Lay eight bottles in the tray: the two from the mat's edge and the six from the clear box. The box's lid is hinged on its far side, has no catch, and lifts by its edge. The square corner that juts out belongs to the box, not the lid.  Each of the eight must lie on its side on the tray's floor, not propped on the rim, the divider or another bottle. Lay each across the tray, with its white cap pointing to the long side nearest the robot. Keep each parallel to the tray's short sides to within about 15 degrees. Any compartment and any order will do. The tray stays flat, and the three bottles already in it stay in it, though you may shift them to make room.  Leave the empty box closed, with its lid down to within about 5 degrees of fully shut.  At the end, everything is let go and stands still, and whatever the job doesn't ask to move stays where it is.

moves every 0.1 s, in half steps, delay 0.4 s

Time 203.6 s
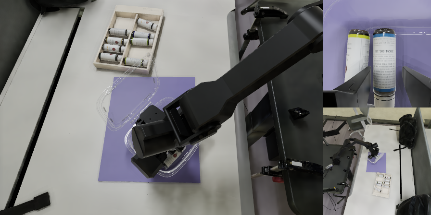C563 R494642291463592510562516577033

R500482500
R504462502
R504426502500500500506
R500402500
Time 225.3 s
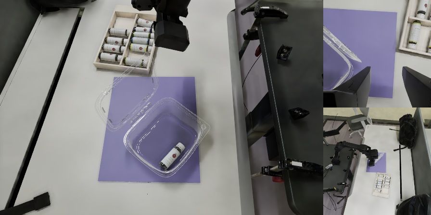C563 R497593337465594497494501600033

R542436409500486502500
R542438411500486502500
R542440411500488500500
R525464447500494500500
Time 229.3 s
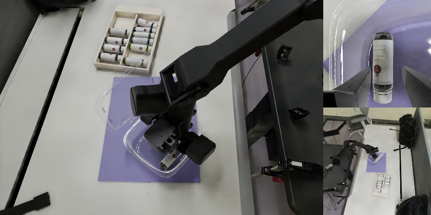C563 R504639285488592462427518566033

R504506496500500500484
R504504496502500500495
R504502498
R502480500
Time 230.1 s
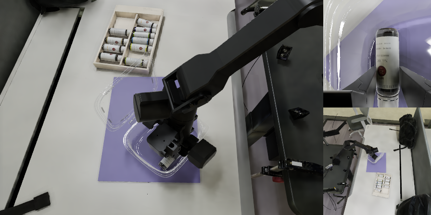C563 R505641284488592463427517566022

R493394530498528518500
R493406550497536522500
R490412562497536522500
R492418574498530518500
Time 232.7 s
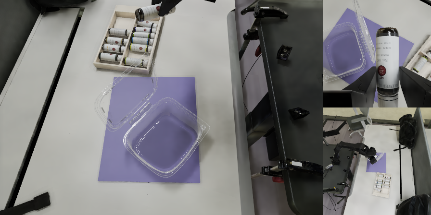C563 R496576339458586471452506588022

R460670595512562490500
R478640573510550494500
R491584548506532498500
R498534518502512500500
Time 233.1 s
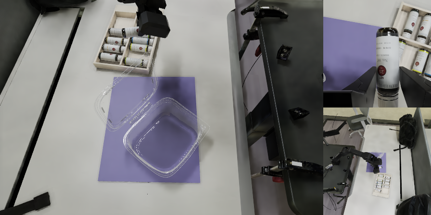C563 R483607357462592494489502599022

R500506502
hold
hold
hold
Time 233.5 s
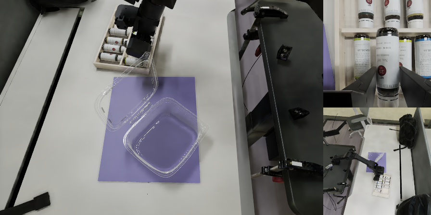C563 R479632369467594511519495598022

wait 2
R500512500
R500522498502500502500
R498528498
R500532500
R500520502
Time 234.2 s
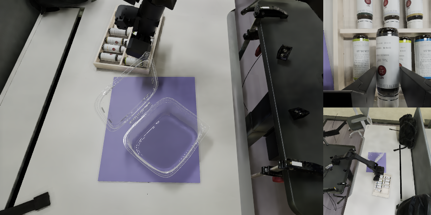C563 R479632369466594511519495598022

R500522502
R500526500
R502520502
R500510500
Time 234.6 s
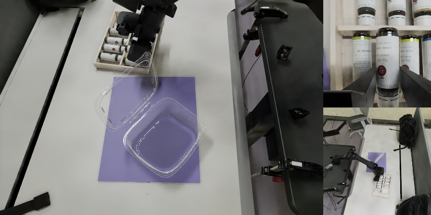C563 R479637369465593511519495598022

R500508500
R500506500500500500514
R500506500500500500507
R500500500
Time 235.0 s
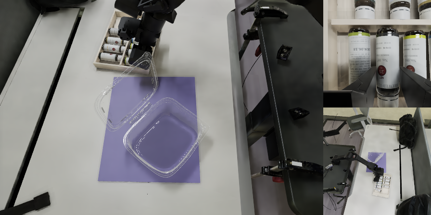C563 R479641369465593511519495598022

R502496498498500498494
R508464498
R510434496
R510412498504486500523
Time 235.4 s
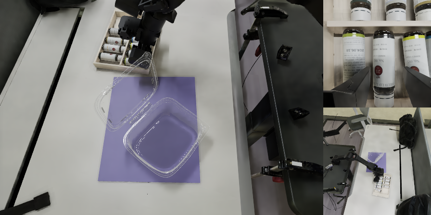C563 R479641370465593512519494598029

R506402494508474500523
R508398486508466500511
R511398480508466500500
R517402472508468498500
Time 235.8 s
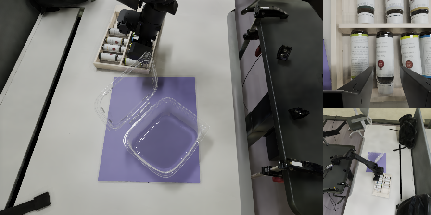C563 R480632369466593511518495598034

R519404464508468498500
R523412455508466498500
R527416451508468500500
R530424441508466500500
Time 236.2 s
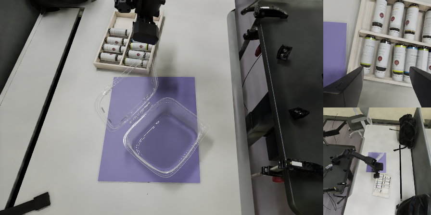C563 R482612366463593508496490599048

R532426435508468498500
R536434431508468498500
R538440429508468498500
R523466459504480500500
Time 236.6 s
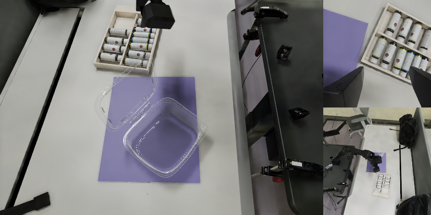C563 R486594357462592504473485595048

R508490486502494500500
hold
hold
hold
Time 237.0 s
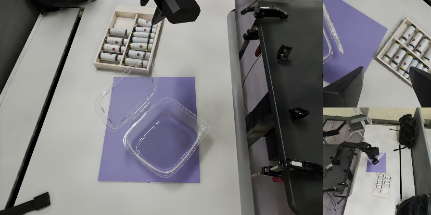C563 R492580344462592500453480586048

hold
hold
hold
hold
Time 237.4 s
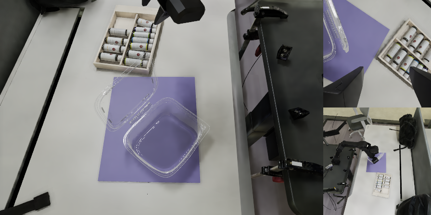C563 R493580343462592500452480585048

R473512447498476502500
R432534346494434508500
R429540312494420512500
R465524387496454508500
R493504476498490502500
R500496510
hold
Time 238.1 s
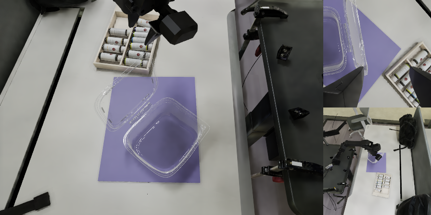C563 R485584325461591487431481570048

hold
hold
hold
R494512498
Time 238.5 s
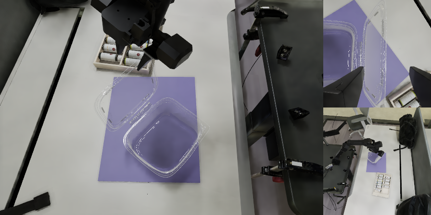C563 R483586317460590481424480562048

R492524496
R490528496500502500500
R490530498
R492520498
R498518494
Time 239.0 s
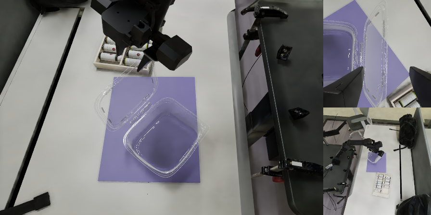C563 R482587317460590480424480562048

R502518486502502502500
R507520480
R506520482502500504500
R504512490
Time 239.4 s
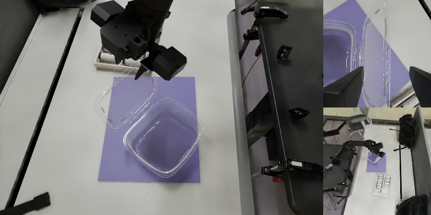C563 R481593316461590481424480562048

R510504488500500504495
R518498484502500504495
R523498481502500506500
R521500481504500506505
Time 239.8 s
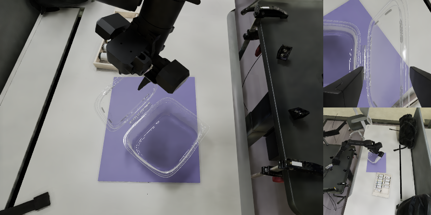C563 R482597312459590482425478562048

R520498483
R520502485502500504500
R520502485502500506500
R523506481502500506500
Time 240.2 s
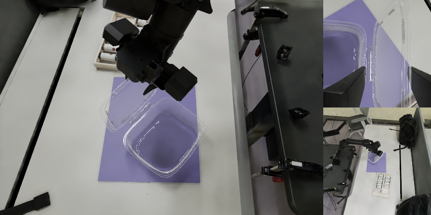C563 R486597309457588483425475561044

R523506481504500506500
R522508483
R512504490
R512504492502500504500
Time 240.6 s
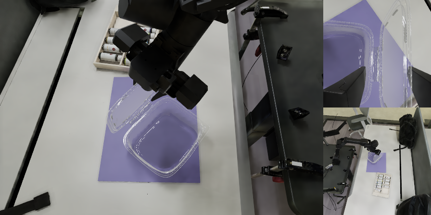C563 R490597306454587484426472561044

R514508486502500506500
R518514482502500506500
R518514484502500506500
R518512484502500504500
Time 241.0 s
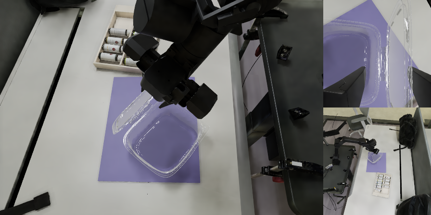C563 R494599303452586486427469560044

R520516485502500504500
R518518486
R516518486504500504500
R516520486
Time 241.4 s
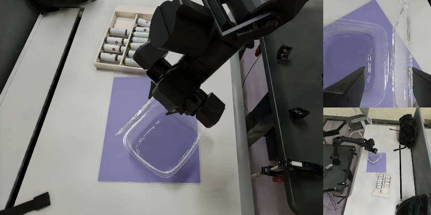C563 R497601300448585487428465559044

R514516488
R514518488502500502500
R514522490502500504500
R514522488
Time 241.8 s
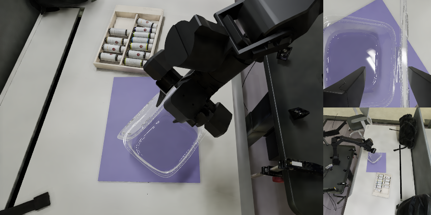C563 R501605297446584489429462559044

R512522488502500504500
R512520490
R510522490502500504505
R508522492502500504505
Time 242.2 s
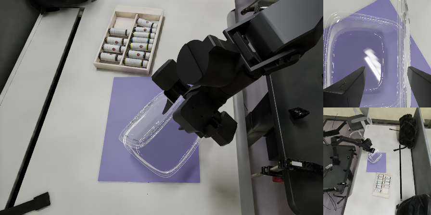C563 R504609295445583490429460558044

R508526492
R508528494502500502500
R508528494
R506528496
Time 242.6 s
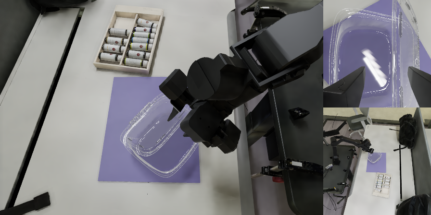C563 R507614293443582491430457557047

R504528494
R506528496
R506524496
R506512496
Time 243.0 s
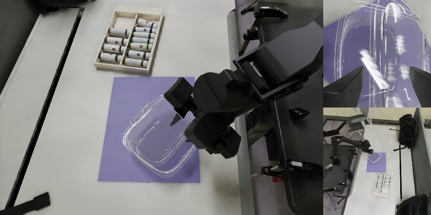C563 R508619292442581492430456557049

R508504492
R510498490
R512496488
R518476484
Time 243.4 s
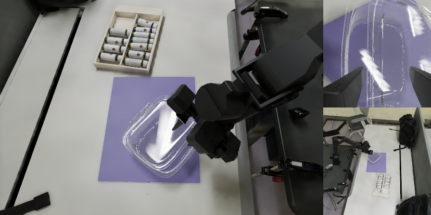C563 R510624291442581492430456557049

R529458477
R529424477500500500538
R525404481500500500538
R516400486500500502524
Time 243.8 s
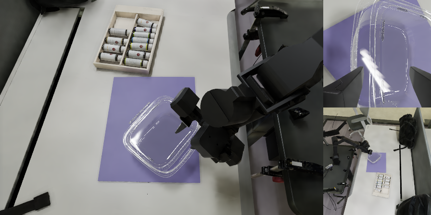C563 R512623289442581492431456557049

R512408490
R506448496
R502482498
hold
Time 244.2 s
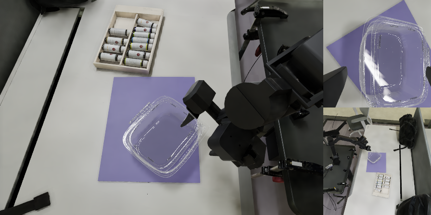C563 R517608285442581492430455556086

hold
hold
hold
hold
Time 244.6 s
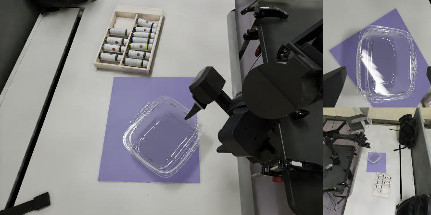C563 R518599284441581493431455556086

hold
hold
hold
hold
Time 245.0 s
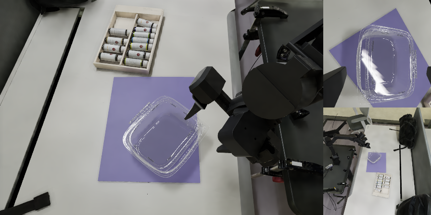C563 R518599284441581493431455556086

hold
hold
hold
hold
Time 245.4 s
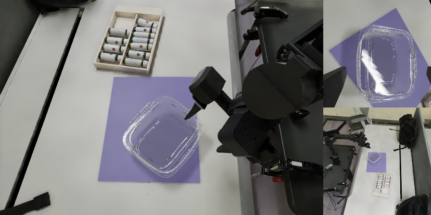C563 R518599284441581493431455556086

done
